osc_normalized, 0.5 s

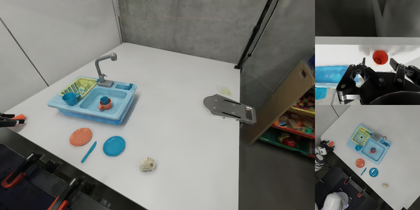R 318 469 21, 67 0 -74, 1 100 1, 78. Camera 203 -357 563, 65 27 -71, 40 -92 1

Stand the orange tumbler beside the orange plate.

[-0.004, -0.001, 0.003, -0.004, -0.002, 0.010, 0.69]
